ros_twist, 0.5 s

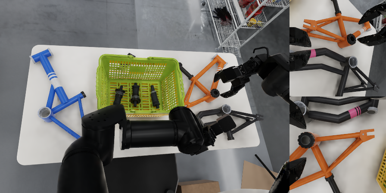R 468 -334 135, 0 7 -100, 96 27 2, 69. L 309 -206 133, 46 -47 -76, -84 -51 -19, 7. Camera 150 212 894, 33 -21 -92, -7 -98 20

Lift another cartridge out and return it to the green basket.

right_twist: {linear: {x: 0.003, y: 0.072, z: 0.063}, angular: {x: 0.17, y: -0.23, z: 0.68}}
right_gripper: {position: 0.070}
left_twist: {linear: {x: -0.002, y: 0.115, z: 0.213}, angular: {x: 0.38, y: 0.50, z: -0.14}}
left_gripper: {position: 0.033}
